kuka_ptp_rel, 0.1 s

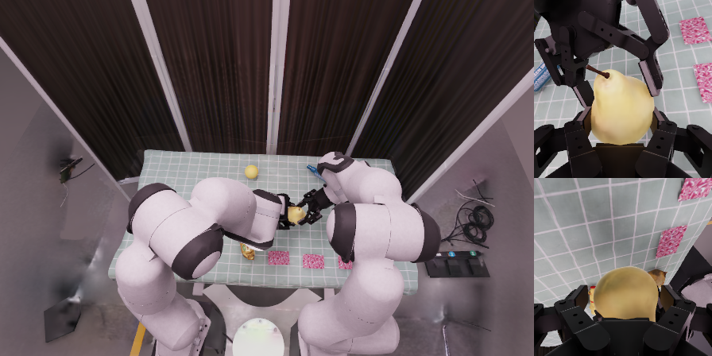R joints 0 13 -2 -136 46 116 12, 412 -131 115, -28 65 -71, -95 -7 32, 81. L joints -34 11 -5 -140 -114 158 116, 406 -103 116, 23 -65 -72, -97 -7 -24, 61. Camera -94 -30 1222, 51 3 -86, 10 -99 2

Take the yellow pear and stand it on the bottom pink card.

R: PTP_REL {A1 0.02, A2 -0.28, A3 -0.05, A4 -0.20, A5 -0.03, A6 -0.09, A7 0.04}
R: GRIP(40.8)
L: PTP_REL {A1 -0.02, A2 0.01, A3 0.09, A4 -0.01, A5 0.01, A6 -0.14, A7 0.01}
L: GRIP(40.0)
